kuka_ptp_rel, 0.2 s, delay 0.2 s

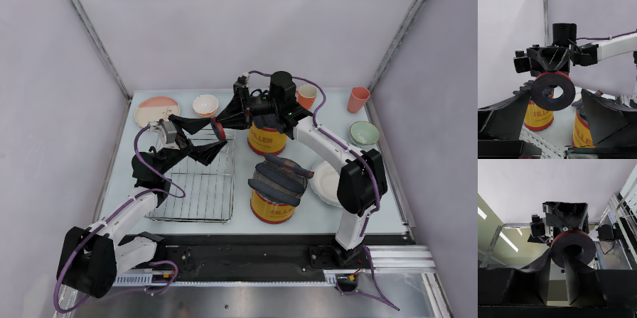R joints 31 105 91 14 -66 91, 294 76 383, -14 99 0, -3 -1 -100, 21. L joints -18 63 31 63 39 -21, 273 95 362, 44 -80 40, -88 -48 1, 86. Camera -176 11 953, 52 2 -86, 0 -100 -2

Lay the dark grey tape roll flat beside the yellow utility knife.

R: GRIP(6.2)
L: PTP_REL {A1 0.00, A2 0.13, A3 -0.04, A4 0.17, A5 -0.01, A6 0.01}
L: GRIP(87.4)
